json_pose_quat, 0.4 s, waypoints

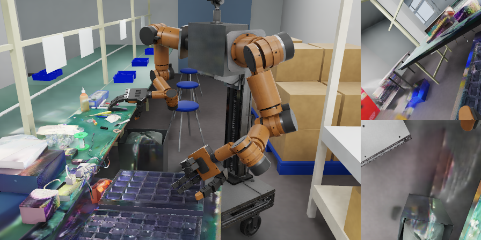R 387 -445 66, 4 -11 -99, -35 93 -12, 150, tips -95 -46 167, -185 -207 115, -160 -231 111, -38 -91 42, -19 -109 34. L 578 510 40, 87 31 -37, 30 -95 -9, 151, tips -94 46 167, -183 208 115, -160 232 111, -37 91 42, -18 109 35. Base. Camera 1235 1444 766, -52 -78 -34, -83 55 0
{"right": {"position": [0.387, -0.445, 0.066], "rotation": [0.010, -0.180, 0.982, -0.059], "gripper": 0.150, "thumb": [-0.095, -0.046, 0.167], "index": [-0.185, -0.207, 0.115], "middle": [-0.160, -0.231, 0.111], "ring": [-0.038, -0.091, 0.042], "little": [-0.019, -0.109, 0.034]}, "left": {"position": [0.578, 0.510, 0.040], "rotation": [0.124, -0.823, -0.101, -0.545], "gripper": 0.151, "thumb": [-0.094, 0.046, 0.167], "index": [-0.183, 0.208, 0.115], "middle": [-0.160, 0.232, 0.111], "ring": [-0.037, 0.091, 0.042], "little": [-0.018, 0.109, 0.035]}, "base": [0.000, 0.000, 0.000]}

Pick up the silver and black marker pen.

{"right": {"index": [-0.184, -0.207, 0.115], "middle": [-0.160, -0.231, 0.112]}, "left": {"index": [-0.183, 0.207, 0.115], "middle": [-0.159, 0.231, 0.112], "little": [-0.019, 0.109, 0.034]}, "base": [0.017, -0.010, 0.019]}
